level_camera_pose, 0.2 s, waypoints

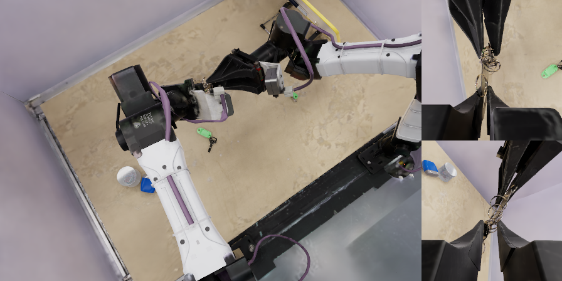R 9 567 279, -78 1 -63, -34 -85 41, 19. L -47 558 259, 53 58 62, 26 59 -76, 5. Camera 809, 0 97 24, 100 0 0
R502642320422501437466415541019 L488640315553558562526559424005

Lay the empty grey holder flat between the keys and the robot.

R502643319423502436458423548006 L486639317552557564526561425000
